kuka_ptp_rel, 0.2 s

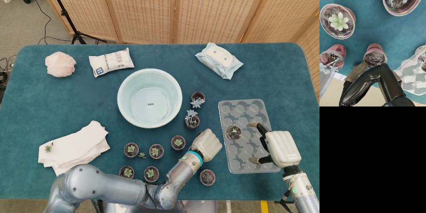R joints 12 -71 3 -100 -81 76 -7, 341 -325 156, 27 63 -72, 94 -1 34, 102, tips -24 72 137, -34 160 141, -29 81 87, -42 78 75, -55 82 61. L joints -95 -113 -21 -75 6 46 80, 341 -180 71, -22 -13 -97, 51 -86 0, 21, tips 27 94 112, 49 115 133, 46 76 89, 53 76 66, 69 76 56. Camera 209 -26 859, 37 0 -93, -6 -100 -2

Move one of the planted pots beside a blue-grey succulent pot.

L: PTP_REL {A1 -0.79, A2 1.57, A3 -0.47, A4 -1.89, A5 -1.67, A6 0.65, A7 0.70}
L: GRIP(21.2)
